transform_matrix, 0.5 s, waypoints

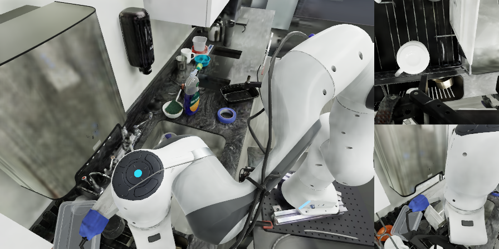R 536 298 274, 9 -11 -99, -33 -94 8, 88. Camera 422 471 867, 9 -68 -73, -99 -14 0
matrix: 0.941 -0.327 0.086 0.536 -0.318 -0.942 -0.109 0.298 0.116 0.075 -0.990 0.274; gripper: 0.088

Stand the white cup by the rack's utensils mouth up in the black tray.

matrix: 0.969 -0.062 0.239 0.537 -0.061 -0.998 -0.013 0.361 0.239 -0.002 -0.971 0.257
